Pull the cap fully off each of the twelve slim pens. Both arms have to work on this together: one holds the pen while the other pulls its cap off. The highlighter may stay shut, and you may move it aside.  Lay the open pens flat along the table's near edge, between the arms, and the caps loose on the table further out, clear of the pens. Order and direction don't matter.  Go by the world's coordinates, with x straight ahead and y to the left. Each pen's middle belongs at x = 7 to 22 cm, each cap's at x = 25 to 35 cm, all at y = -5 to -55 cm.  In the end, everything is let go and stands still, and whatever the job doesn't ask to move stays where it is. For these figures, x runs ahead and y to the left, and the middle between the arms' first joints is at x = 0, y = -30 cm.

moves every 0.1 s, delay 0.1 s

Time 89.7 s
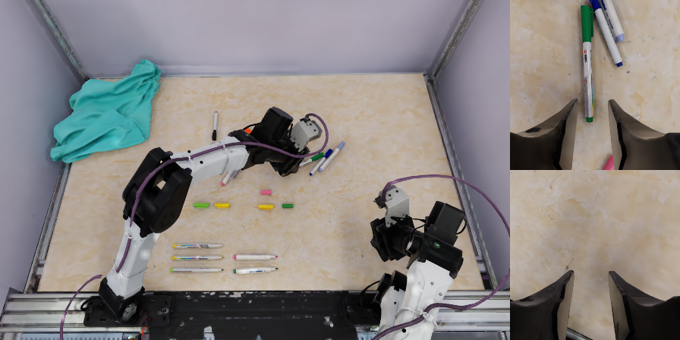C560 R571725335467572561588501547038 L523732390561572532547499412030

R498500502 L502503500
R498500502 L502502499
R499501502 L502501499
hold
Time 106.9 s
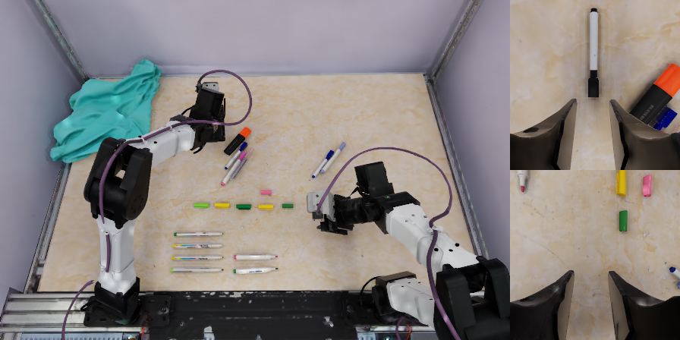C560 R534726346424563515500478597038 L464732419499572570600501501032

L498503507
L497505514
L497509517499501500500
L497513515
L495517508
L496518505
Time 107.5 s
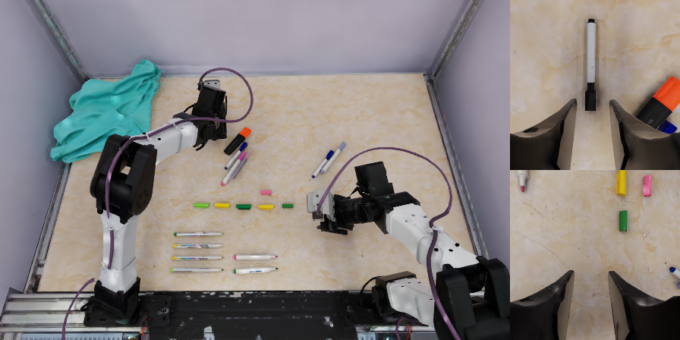C560 R534726346424563515500478597038 L464735423499572569600501501032

L498515503
L499515502
L498513500
L497514498499503501500
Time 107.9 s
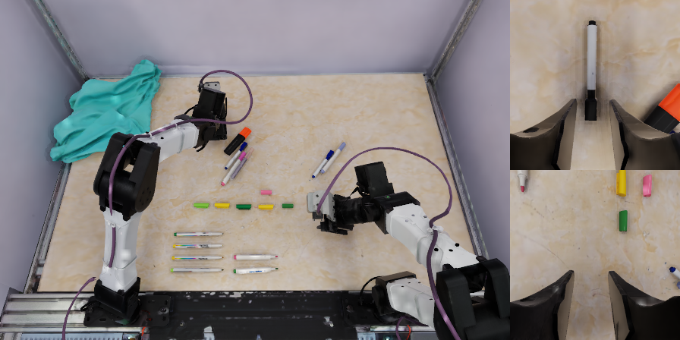C560 R534726346424563515500478597038 L464738425499571570600500502032

L496513496498503501500
L495513495497503501500
L495512494497502501500
L495512494497502501500
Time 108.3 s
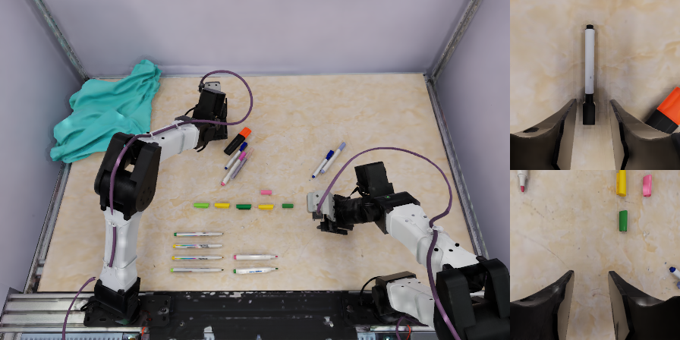C560 R534726346424563515500478597038 L465738425500570571600499501032

L494513494497502502500
L494512493496502502500
L495511494497502502500
L497507496
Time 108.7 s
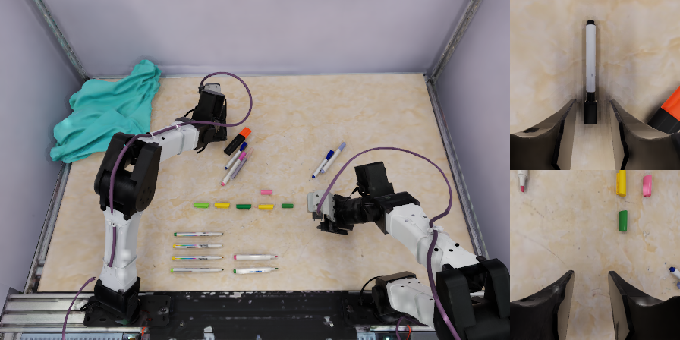C560 R534726346424563515500478597038 L464740425500571571600500500032

L498504497
L499504497
L499504497
L498504496498500500467
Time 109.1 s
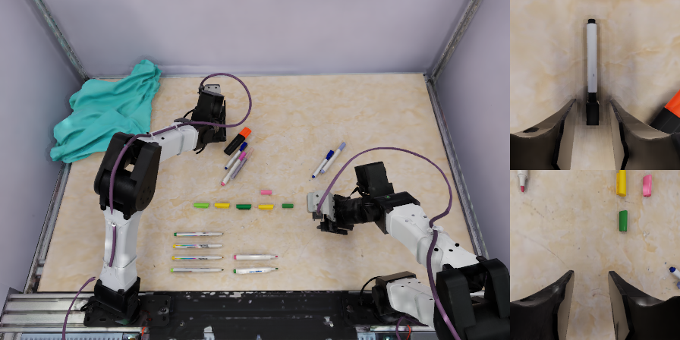C560 R534726346424563515500478597038 L464740425500571571600501499032

L498504496498500500467
L498504496498499501478
L497504496498499501488
L497504496498499501488
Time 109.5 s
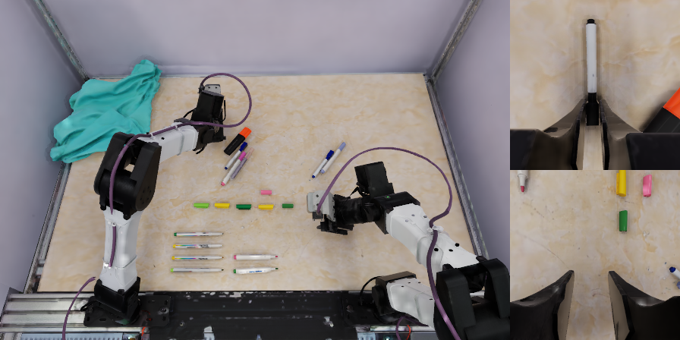C560 R534726346424563515500478597038 L464740425501571571600500499012

L497504496498499501488
L498485498
L499466500499499500490
L502450495499502500490
L505433492500505499490
L516424482502513497490
L527417478505521493490
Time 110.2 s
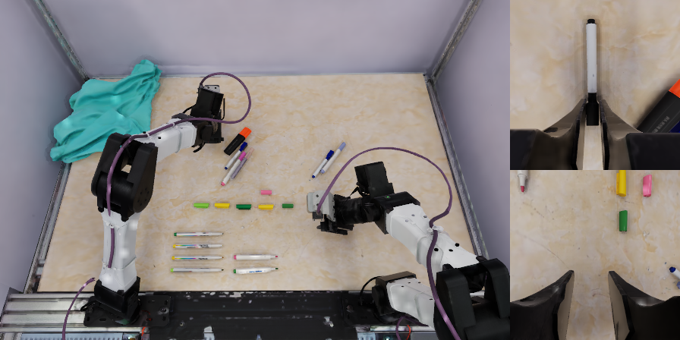C560 R534726346424563515500478597038 L463738420499577564600503497012

L542428463506532490490
L550446447504541489490
L558467432501548490490
L565477429500552489490
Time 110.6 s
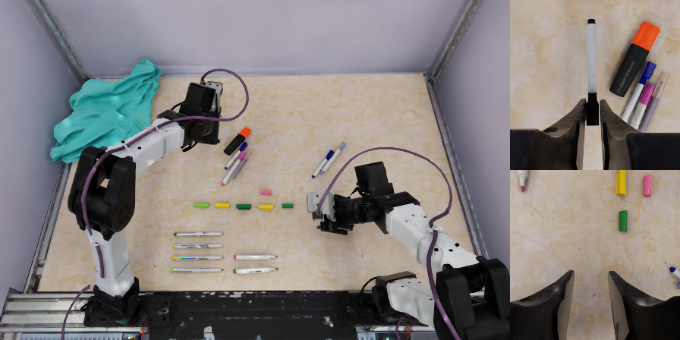C560 R534726346424563515500478597038 L466724410515577562598498479012

L565476430500553488490
L564472430501553487490
L563468429501553486490
L562468427501553485490
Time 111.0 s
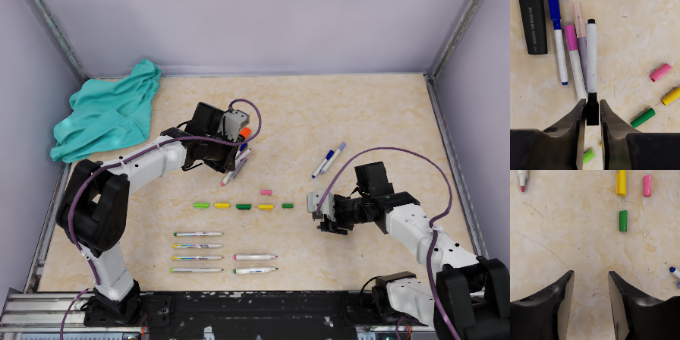C560 R534726346424563515500478597038 L482726384546581537574487434012

L560474425500553485490
L557480423499552485490
L550488431499546486490
L544495439499540486490
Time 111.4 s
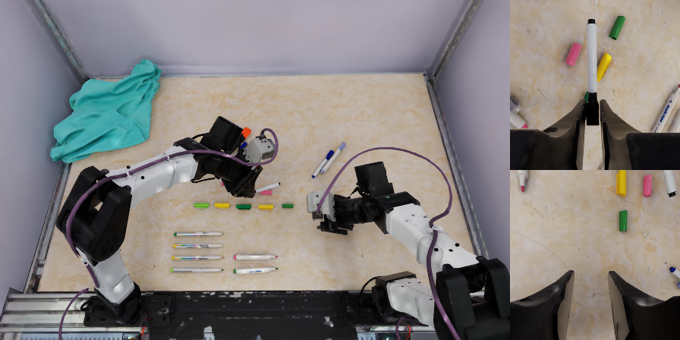C560 R534726346424563515500478597038 L496725363563577506535478409012

R496500500 L534500456500530488490
R492500500 L526506469500523490490
R482500501 L521500483501515491490
R474501502 L519493493502510491490
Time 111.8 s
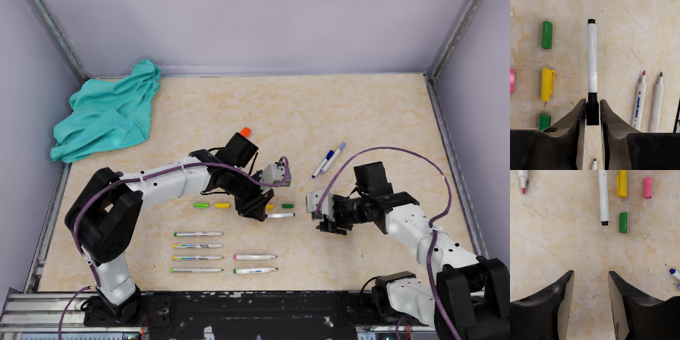C560 R533726346424563514499478598038 L502729349565575486510473404012

R469502503 L519486498503507490490
R468504505499504499500 L519484499503506490490
R474506507499506499500 L519484499503505491490
R480506508499507499500 L518485500503505491490
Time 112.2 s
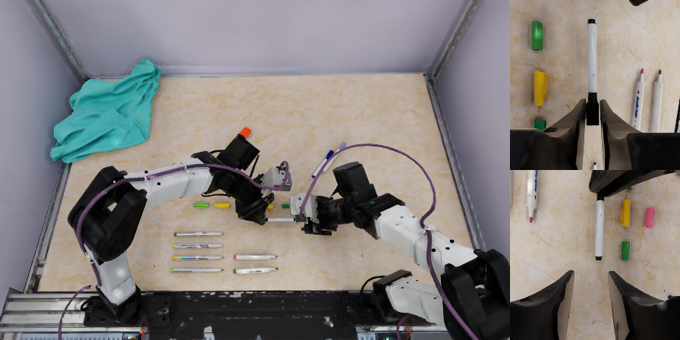C560 R522725344423563511495477597038 L503730348565574483506473404012

R490503510500507499500 L516486500503504492490
R496502509500506499500 L513488501503503494490
R500503507500505499500 L509490503502502496490
R500502506501504499500 L506491504502501498490
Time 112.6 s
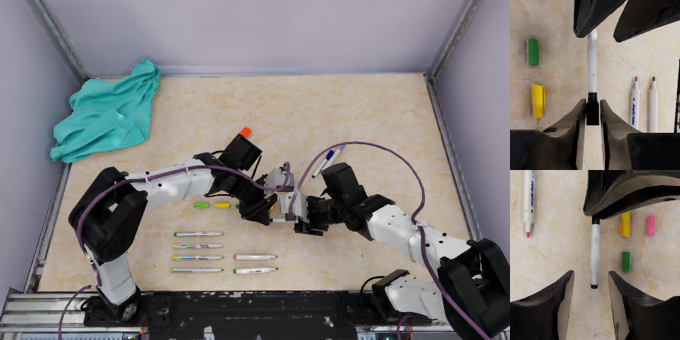C560 R519726345423563512498479598038 L506728347569570481501473404012

R499502506501503499500 L503493504
R499502505 L501496503
R499502504
R500502502 L498501500
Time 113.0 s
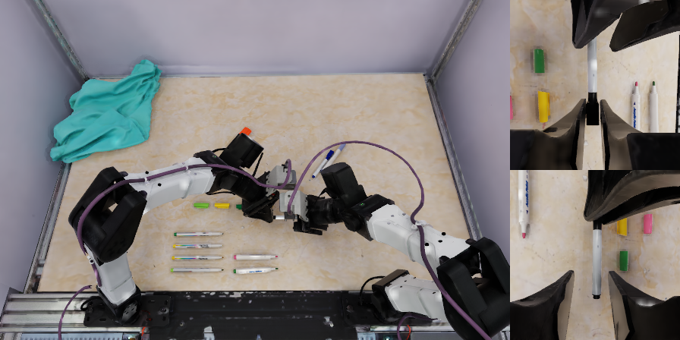C560 R519726346424564514500478598038 L508726348570569482499475403012

L498501500
L498501500
L498501500
L498501500
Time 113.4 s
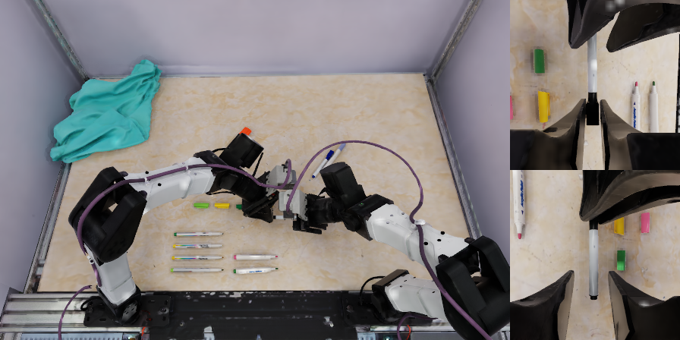C560 R519726347424564515501477597038 L508726348570569482499475403012

L498501500
L498501500
hold
hold
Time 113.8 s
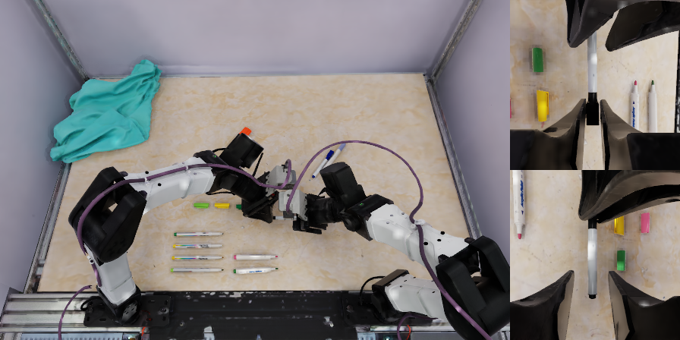C560 R519726347424564515501477597038 L507726348570569481499474403012

hold
R500501499499499500462
R500501499499500500462
R500501499499500500475
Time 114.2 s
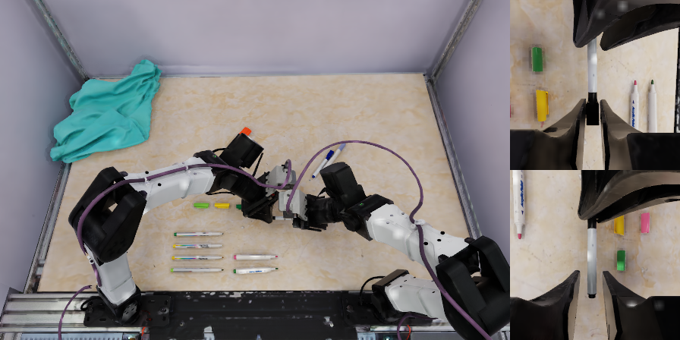C560 R519726347424564515501477597017 L507726348570569481500474403012

R501500499500500500493
R500500499500500500493
R500501498499500500493
R508500498 L492500501
R516500499 L485501501
R523500498 L477501500
R529500496 L470502498
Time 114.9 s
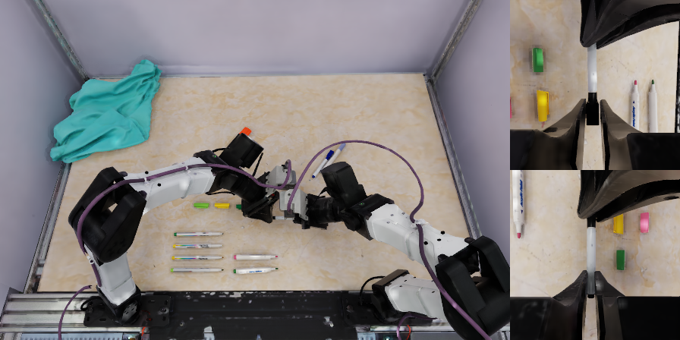C560 R519726347423562515501477597009 L508726348570569482498476403012

R535502494 L459506496498499502490
R541507492497500495493 L450511495495498505490
R539516489493502491493 L455516498495497508490
R537525487489505487493 L460521500494495513490
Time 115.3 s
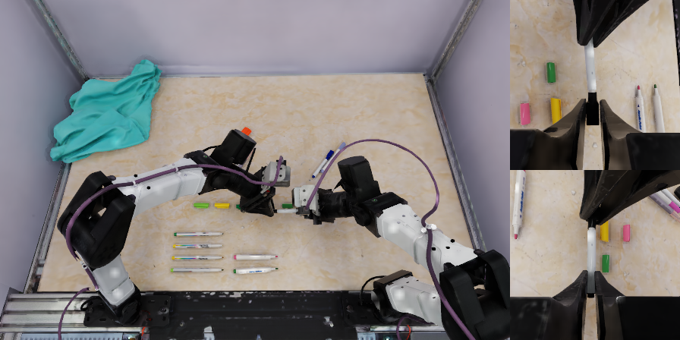C560 R521718349415551514497469595009 L508720350578561484492484402012

R535532481482507484493 L474527513495494516490
R534534478477508483493 L488529528499493517490
R534539474472508483493 L504530545504492516490
R530543468469507484493 L516532557510492515490
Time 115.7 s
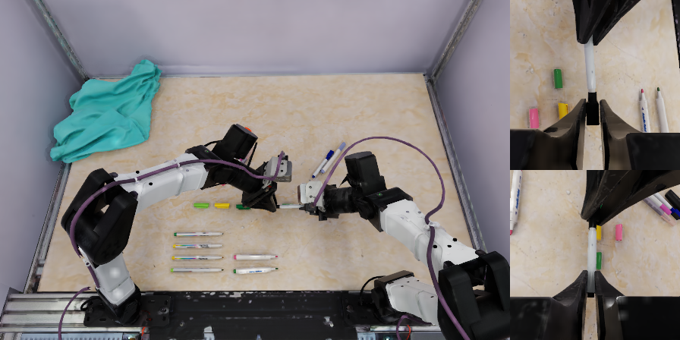C560 R524718351416552515498470595009 L510720353576562483492483402012

R519543462470502489493 L524529559514494509490
R510532474480500494493 L531527552513497504490
R506527484487500497493 L522532534509498503490
R505525488491500498493 L517535523506499502490
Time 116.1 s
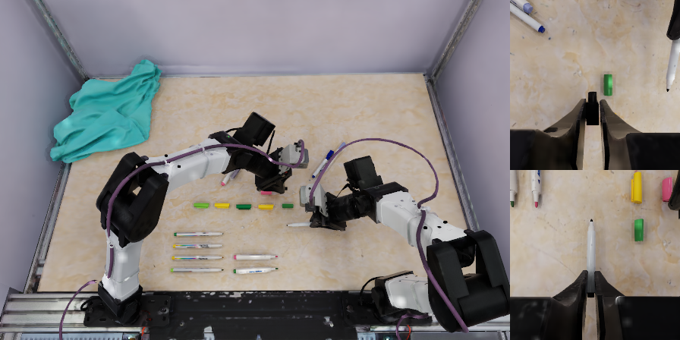C560 R530730344423564503501496600009 L516728370571571495499494400012

R503523491495500499493 L511530512505500501490
R502520497 L510523507504500499490
R501515500 L509516505504501498490
R501513501 L507516503502501498490
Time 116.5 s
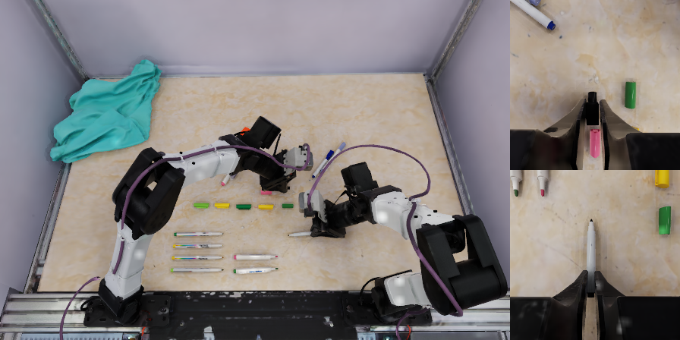C560 R531737341425566498500503600009 L518736374569573498500497400012

R501508501 L504517500
R503507499 L502517498
R504506498 L501515497
R504506497 L502512497
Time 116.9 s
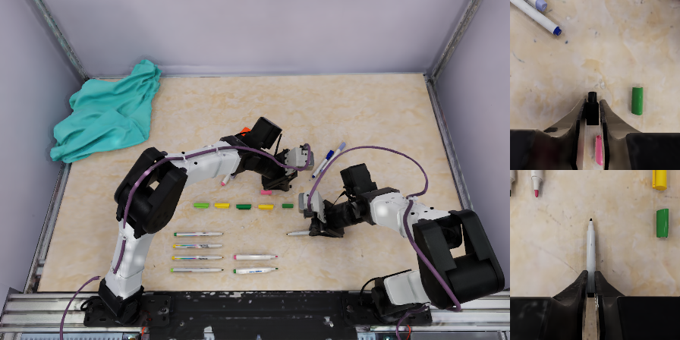C560 R530738342423564499500501600008 L519737375570572500500499400012

R504506497 L501511496
R504506496 L500510495
R504506496 L499506495
R505505496 L500502496
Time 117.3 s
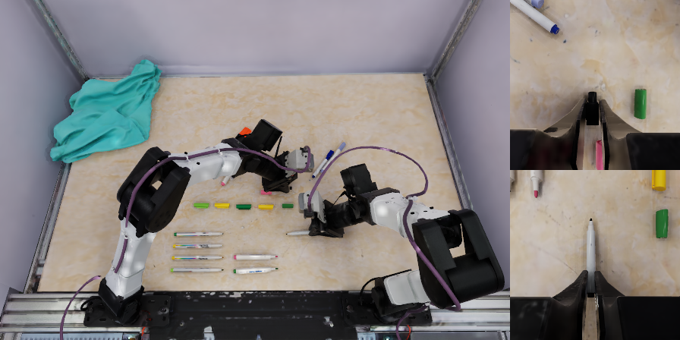C560 R530738342423564499500501600008 L520740375570572499500499400012

R504505496
R504505496
R504505496498500498493
R504504496498500498493
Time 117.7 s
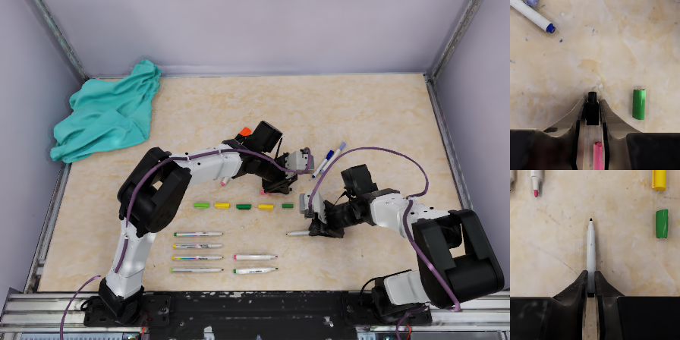C560 R530738342422563500500500600008 L520740375569572499500499400012

R504504497498500498493
R503503497
R502502497
R502502497
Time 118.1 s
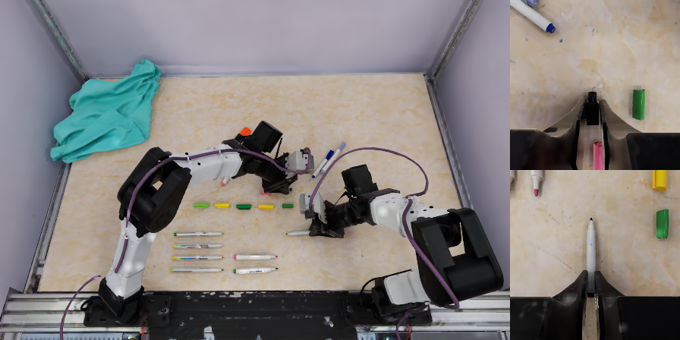C560 R530738342422563499499500600008 L520740375569572499500499400012

R502502498
R502502498
R502502498
R502502498498501498517 L500499499500500500514
R502502498498501498517 L500499500500500500512
R501500498499501499515 L500499500500500500511
R497496503
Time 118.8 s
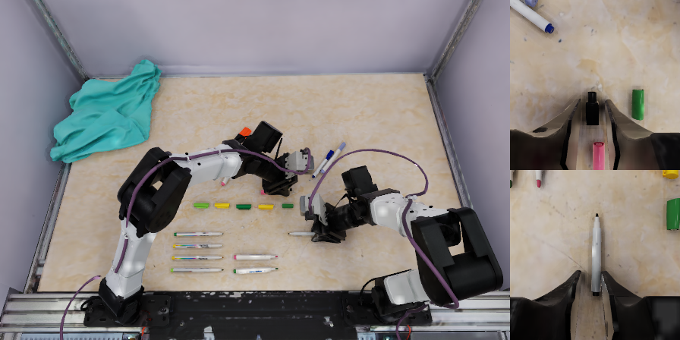C560 R531740340425566498500504600023 L520740374569572499500499400023

R496496505503500502500
R496496505502500502500
R496496505503500502500
R494479512506500503500 L503481504502500498500
R492462518510500504500 L506464507504500497500
R494451519512500504500 L502448507504497497500
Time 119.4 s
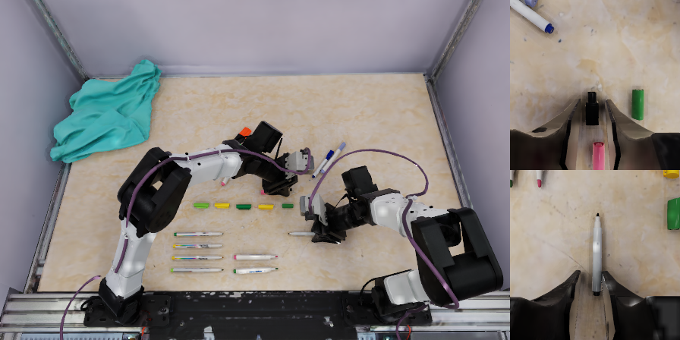C560 R531740340425566498500504600024 L520740374569572499499499400023

R493441521514499506500 L498431508504494497500
R494450522519498507514 L486434510504486496500
R498465519522497507514 L473447511503479497500
R498477516521497507511 L452471512501467500509
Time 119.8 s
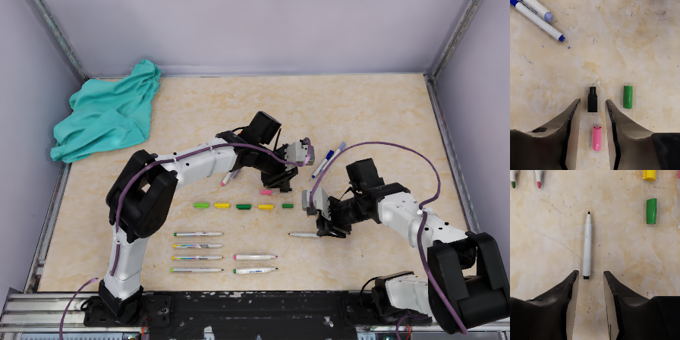C560 R534731342428570504502496600032 L519727374571570502503500400023

R497481515519497507500 L437492513499458502509
R492480516516496508500 L428500521500451502507
R488478518515496509500 L428496527502447500500
R487477518513496509500 L431496531505447499500
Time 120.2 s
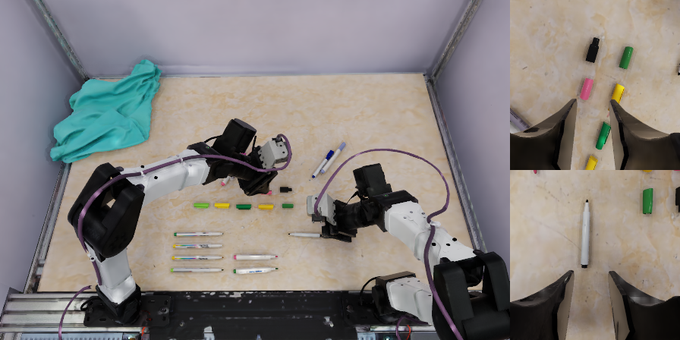C560 R537731342430571509502489599038 L501726371564574521534497406032

R486478517512496509500 L433499531506447498500
R486477518512497510500 L440505529506452498500
R486477517512497510500 L446510526506457498500
R486478516511497510500 L461509524506467498500
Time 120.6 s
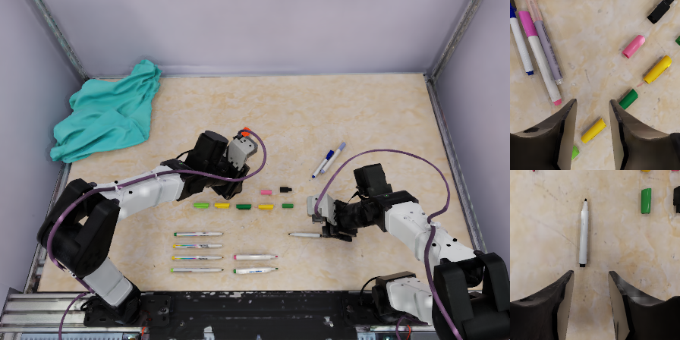C560 R537731343430571510501487599038 L482730374547576545570498429032

R487481513509497509500 L472506523507474498500
R488485509506497508500 L484497522508482498500
R491490506503498505500 L490493520507487498500
R494493504502499503500 L492492518506490498500
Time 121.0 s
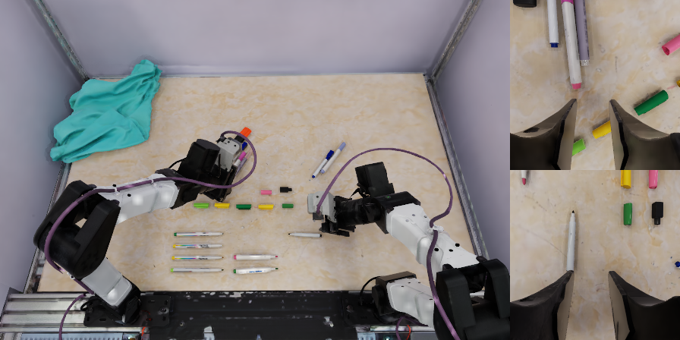C560 R535727345426565514500479598038 L475734376538575554583498444032

R497495503 L492493516505492499500
R499498501 L492493515505493499500
L492494514505493500500
L493495512504494500500
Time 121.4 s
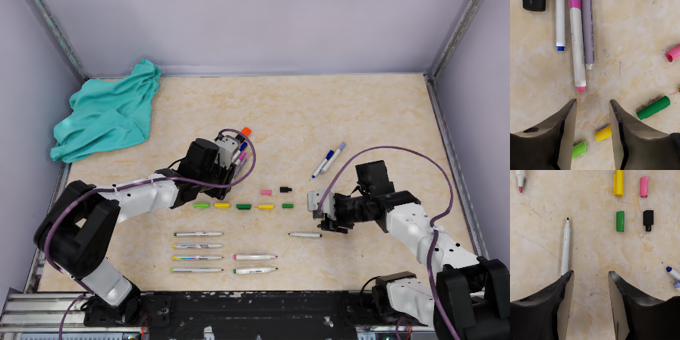C560 R534725347424563515500477597038 L474734377537574556585499447032

L496496508503496500500
L498498504
L500498502
hold
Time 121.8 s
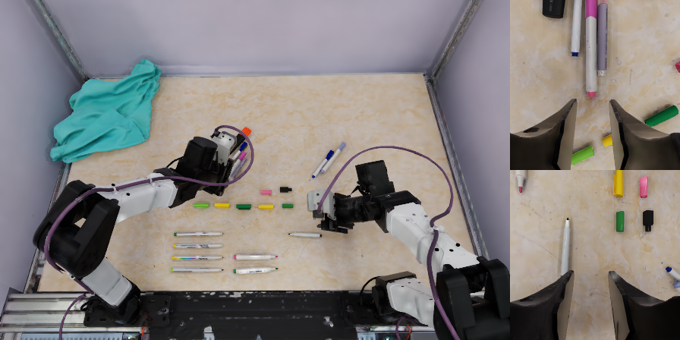C560 R534725347424563515500477597038 L473733380534572560587500451032

hold
hold
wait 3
L501502505500501500494
L501504510500501500494
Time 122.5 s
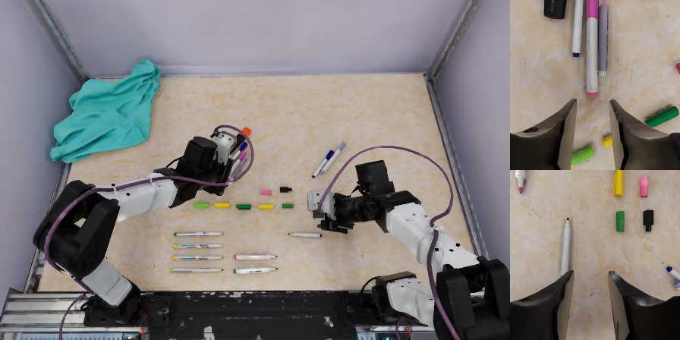C560 R534725347424563515501477597038 L473732380534572561587500451031

L501508512500501500495
L502513514
L504516511
L506516508
